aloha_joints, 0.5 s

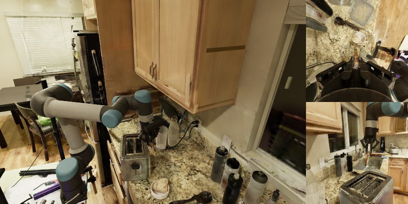R joints -217 -100 101 -98 -88 46, 442 -151 319, 12 -4 -99, -99 -12 -11, 13. Camera 127 -846 919, 39 82 -42, 90 -43 0
[-3.787, -1.749, 1.763, -1.702, -1.528, 0.806, 0.15]

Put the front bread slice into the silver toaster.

[-3.542, -1.776, 1.788, -1.612, -1.560, 1.388, 0.15]
